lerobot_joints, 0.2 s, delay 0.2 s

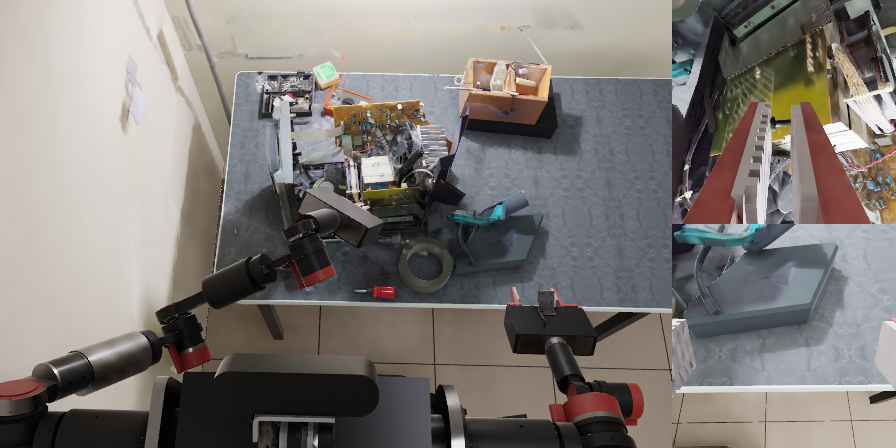R joints 66 -70 -70 -135 27 64 1, 308 -415 201, 76 -2 -65, -1 -100 2, 70. L joints -119 -116 153 -83 4 86 143, 469 -75 240, 48 -36 -80, 54 84 -6, 7. Camera -39 -47 1383, 38 2 -92, 2 -100 -1
{"right_j1.pos": 65.8, "right_j2.pos": -69.6, "right_j3.pos": -69.8, "right_j4.pos": -134.8, "right_j5.pos": 26.5, "right_j6.pos": 64.4, "right_j7.pos": 1.2, "right_grip.pos": 100, "left_j1.pos": -119.0, "left_j2.pos": -115.7, "left_j3.pos": 153.1, "left_j4.pos": -83.0, "left_j5.pos": 3.9, "left_j6.pos": 86.0, "left_j7.pos": 142.9, "left_grip.pos": 10}

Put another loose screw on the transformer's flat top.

{"right_j1.pos": 65.8, "right_j2.pos": -69.6, "right_j3.pos": -69.8, "right_j4.pos": -134.8, "right_j5.pos": 26.5, "right_j6.pos": 64.4, "right_j7.pos": 1.2, "right_grip.pos": 100, "left_j1.pos": -122.7, "left_j2.pos": -117.3, "left_j3.pos": 150.3, "left_j4.pos": -81.1, "left_j5.pos": 0.9, "left_j6.pos": 82.5, "left_j7.pos": 149.9, "left_grip.pos": 4}
